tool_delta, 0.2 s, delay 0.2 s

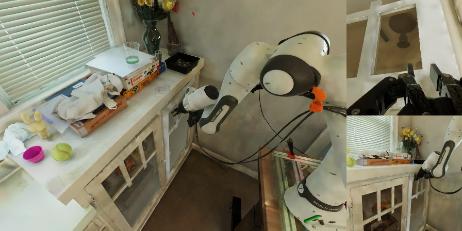R 5 687 740, -47 76 45, -71 -2 -70, 30. Camera 932, 0 69 72, 100 0 0

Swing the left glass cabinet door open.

R540570509493498487538
